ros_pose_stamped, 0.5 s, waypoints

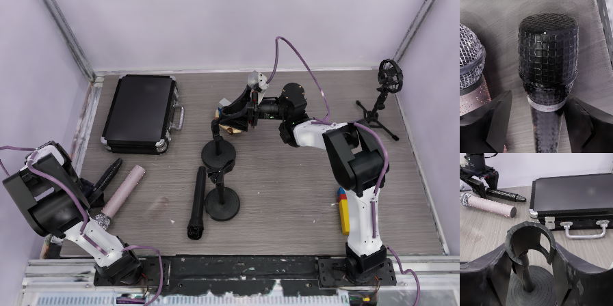R 402 45 193, 3 100 7, 99 -2 -11, 40. L 211 457 23, -24 2 -97, 45 89 -9, 56. Camera -159 12 964, 49 2 -87, 0 -100 -3
right_pose: {position: {x: 0.4021, y: 0.0452, z: 0.1930}, orientation: {x: -0.516, y: -0.445, z: -0.496, w: 0.539}}
right_gripper: {position: 0.0401}
left_pose: {position: {x: 0.2112, y: 0.4573, z: 0.0232}, orientation: {x: -0.236, y: -0.964, z: 0.019, w: 0.118}}
left_gripper: {position: 0.0557}

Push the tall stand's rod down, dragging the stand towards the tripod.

right_pose: {position: {x: 0.4004, y: 0.0436, z: 0.2228}, orientation: {x: -0.496, y: -0.444, z: -0.524, w: 0.531}}
right_gripper: {position: 0.0000}
left_pose: {position: {x: 0.2120, y: 0.4305, z: 0.1091}, orientation: {x: -0.373, y: -0.925, z: -0.041, w: 0.058}}
left_gripper: {position: 0.0560}
